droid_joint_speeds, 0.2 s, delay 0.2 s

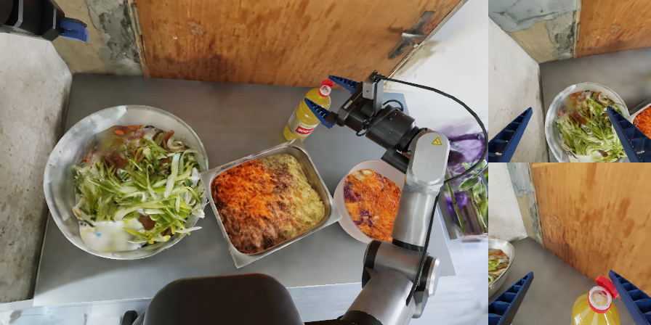R joints -39 -59 -9 -68 72 -65 32, 575 -323 302, 71 66 -25, 69 -73 1, 101. L joints 25 164 38 -54 -31 -72 -93, 536 228 479, 55 -7 -83, -14 -99 -1, 101. Camera 151 -2 886, 35 -17 -92, -6 -99 16

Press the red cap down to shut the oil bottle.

[0.12, -0.02, -0.04, -0.13, -0.01, 0.02, 0.04, 0.00, 0.00, 0.00, 0.00, 0.00, 0.00, 0.00, 0.00, 0.00]
